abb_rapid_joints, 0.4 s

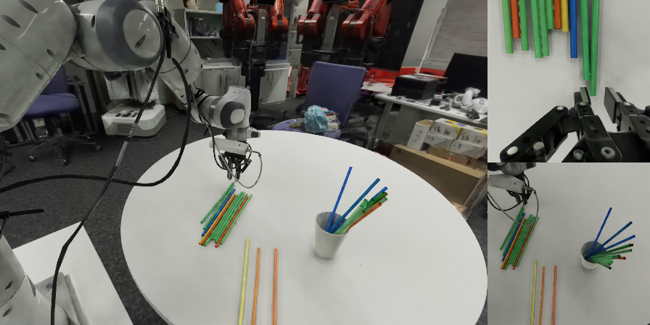R joints 20 50 -6 -86 6 130 -12, 656 174 30, -11 -4 -99, -41 91 1, 24. Camera 132 -418 545, 61 62 -49, 72 -69 2
MoveAbsJ [19.5,50.1,-5.6,-85.5,5.6,129.8,-12.4], vmax, fine, tool0;
g_MoveTo 23.5;

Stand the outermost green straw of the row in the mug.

MoveAbsJ [19.7,51.9,-5.6,-84.8,5.4,131.2,-12.4], vmax, fine, tool0;
g_MoveTo 23.8;
